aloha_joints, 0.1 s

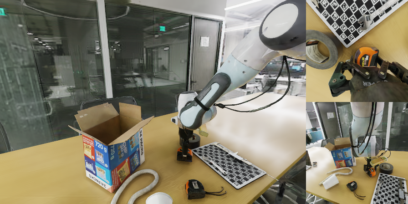R joints -19 43 19 -107 -26 147 -36, 623 6 23, 0 -1 -100, -80 59 -1, 88. Camera 58 430 526, 88 -38 -29, -40 -92 -2
[-0.324, 0.756, 0.327, -1.875, -0.457, 2.574, -0.631, 1.00]

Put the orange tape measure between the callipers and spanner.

[-0.326, 0.762, 0.331, -1.870, -0.456, 2.570, -0.633, 1.00]
